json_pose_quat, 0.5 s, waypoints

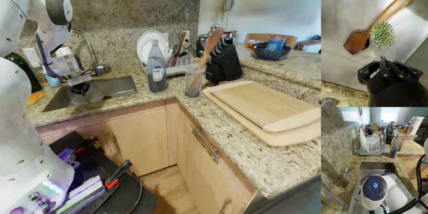R 392 560 83, 6 10 -99, -97 23 -4, 6. Camera 53 -431 516, 65 53 -55, 59 -80 -7
{"arm": {"position": [0.392, 0.560, 0.083], "rotation": [0.054, -0.622, 0.781, 0.019], "gripper": 0.006}}

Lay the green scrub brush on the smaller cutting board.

{"arm": {"position": [0.377, 0.443, 0.168], "rotation": [-0.012, -0.660, 0.750, 0.030], "gripper": 0.000}}
